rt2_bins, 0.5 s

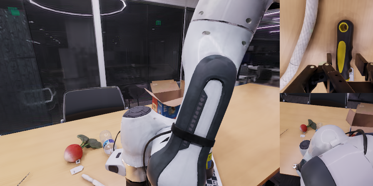R 335 324 18, -1 0 -100, -100 -8 1, 47. Camera 56 434 501, 88 -38 -29, -40 -92 -2

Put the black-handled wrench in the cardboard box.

0 127 128 127 128 128 128 243
